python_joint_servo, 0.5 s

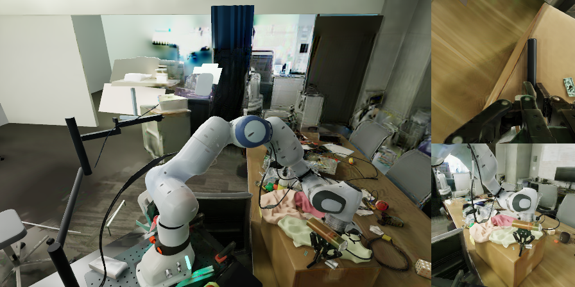R joints -3 46 -33 -104 20 127 -38, 461 -342 280, -30 4 -95, 12 99 0, 10. Camera -234 -537 1097, 56 70 -44, 78 -62 0
arm.servo_j([-0.055, 0.808, -0.579, -1.808, 0.355, 2.218, -0.665])
arm.gripper.move(0.010)

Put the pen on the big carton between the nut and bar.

arm.servo_j([-0.058, 0.825, -0.572, -1.810, 0.366, 2.235, -0.670])
arm.gripper.move(0.000)
